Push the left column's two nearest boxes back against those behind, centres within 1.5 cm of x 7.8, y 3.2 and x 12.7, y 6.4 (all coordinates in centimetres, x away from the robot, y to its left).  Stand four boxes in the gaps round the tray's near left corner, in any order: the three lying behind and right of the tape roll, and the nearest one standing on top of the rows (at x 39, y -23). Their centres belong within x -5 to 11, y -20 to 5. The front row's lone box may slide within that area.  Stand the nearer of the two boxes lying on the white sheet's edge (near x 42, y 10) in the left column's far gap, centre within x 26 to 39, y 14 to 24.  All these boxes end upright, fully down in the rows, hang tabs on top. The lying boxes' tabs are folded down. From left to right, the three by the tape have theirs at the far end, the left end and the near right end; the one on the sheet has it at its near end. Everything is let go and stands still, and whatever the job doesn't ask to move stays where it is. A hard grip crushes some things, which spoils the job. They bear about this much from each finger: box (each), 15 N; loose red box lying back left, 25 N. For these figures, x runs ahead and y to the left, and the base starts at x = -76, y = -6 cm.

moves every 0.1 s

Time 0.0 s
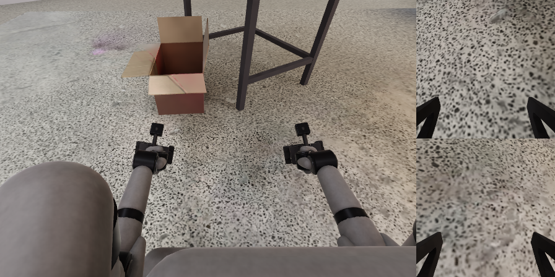C547 R589659381514566573597477502089e577605265 L448658381488567574598520497089e457605264

R500493500e500493500 L500493500e500493500
R500485500e500486499 L500486500e501486500
R500480499e500481499 L500481500e501481500
R500478500e501479499 L500479499e501479499
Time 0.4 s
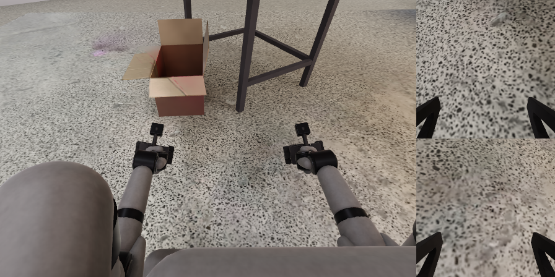C547 R588660382514566574597477502089e577605265 L447659380488567573598520498089e457606263

R500478500e501478500 L500479499e500479499
R500478500e500478500 L501479499e500478500
R501478499e500478499 L500479500e501478500
R500478499e500478499 L500479500e501479500
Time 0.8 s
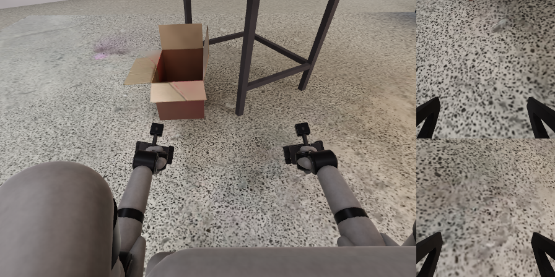C546 R593657381515566573597477501089e581603264 L452656381489567574598520496089e460603264

R500477500e501478500 L500479499e501479499
R500478500e500478500 L501479499e500479499
R501478500e500478500 L501479500e500479500
R500478500e500478499 L500479500e500479500
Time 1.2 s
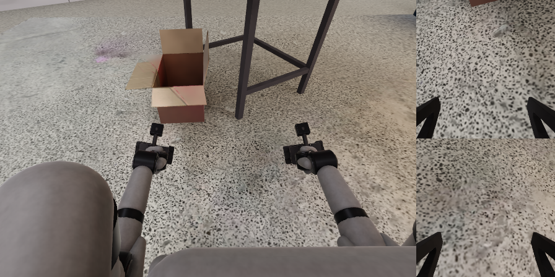C547 R591658379515566573597477500089e578603262 L450657380489567574598520496089e457604263

R500477500e500478499 L500478500e501479499
R500478499e500478499 L500478500e501479499
R500478499e501478499 L500479499e500478499
R500478500e501478500 L500479499e500479499
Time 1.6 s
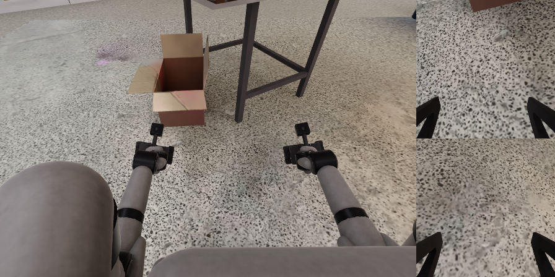C547 R590659382514566574597477502089e579604265 L449658381488567573598520497089e458605264

R500477500e500478500 L500479500e500479499
R501478500e500479500 L501479500e501479500
R501478500e500478500 L500478500e501479499
R500478500e500478500 L500478500e500478499
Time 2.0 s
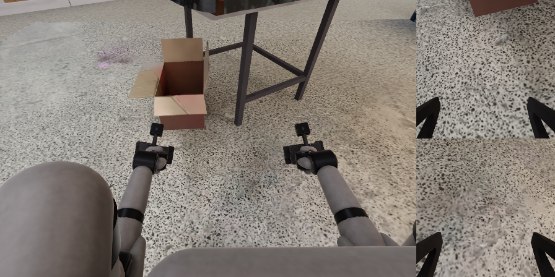C547 R589660381515566573597477501089e577606264 L448659381489567574598520496089e456606264

R499478499e500478499 L501479499e500478499
R500478499e500478499 L500478499e500478499
R500478500e500478499 L500478500e501479500
R500477500e501478500 L500479500e501479500
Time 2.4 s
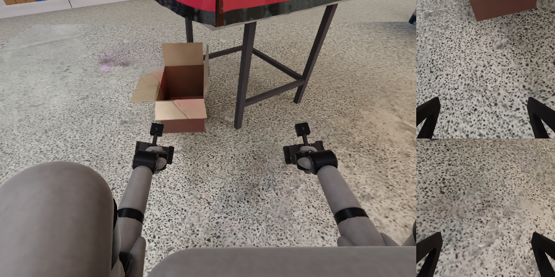C547 R587657382515566573597477500089e574603265 L445656383489567574598520496089e453603266

R500477500e501478500 L500479499e501479500
R500478499e500478499 L501479499e500479499
R501478500e500479500 L501478500e500479500
R501478500e500478500 L500478500e500479500
